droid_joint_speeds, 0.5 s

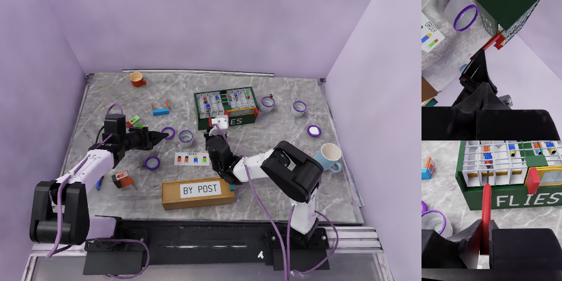R joints 50 110 47 47 42 13, 380 -17 102, 97 12 -20, 11 -99 -3, 12. L joints -4 77 38 -3 33 -98, 332 159 161, 59 -59 -55, 71 6 70, 0. Camera -164 16 965, 51 -3 -86, -1 -100 2

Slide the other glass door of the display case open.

[0.01, -0.03, -0.02, -0.02, 0.00, 0.00, 1.00, 0.00, 0.00, 0.00, 0.00, 0.00, 0.00, 1.00]
